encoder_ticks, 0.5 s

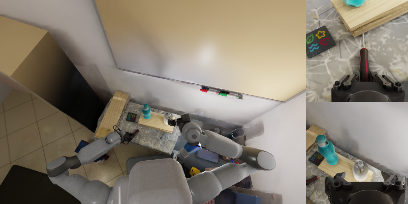R joints 17 14 -35 138 153 -35 79, 417 -204 358, 56 10 -82, 17 -99 0, 89. L joints 11 -33 59 -103 -59 36 -3, 413 130 20, 31 -39 -87, -78 -63 1, 25. Camera 79 -35 1342, 43 -3 -90, -10 -100 -2
2237,2213,1652,3620,3792,1650,2943,89,2174,1669,2721,874,1375,2463,2012,25

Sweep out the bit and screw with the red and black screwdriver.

2237,2213,1652,3620,3792,1650,2943,89,2026,1623,2844,1000,1504,2385,2254,0
